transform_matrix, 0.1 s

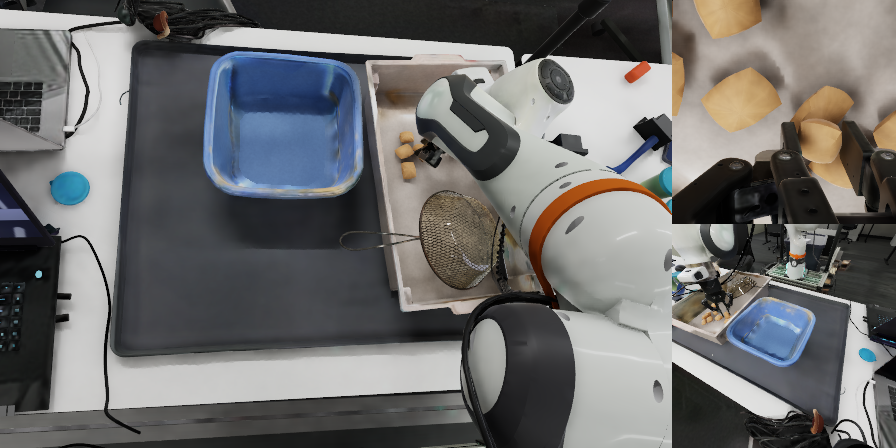R 659 -125 37, 12 17 -98, -85 52 -1, 27. Camera 299 200 855, 23 -16 -96, -3 -99 16
matrix: -0.511 -0.852 0.115 0.659 -0.834 0.524 0.172 -0.125 -0.207 -0.008 -0.978 0.037; gripper: 0.027

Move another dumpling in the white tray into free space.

matrix: -0.513 -0.852 0.106 0.659 -0.834 0.524 0.176 -0.125 -0.205 0.002 -0.979 0.038; gripper: 0.020
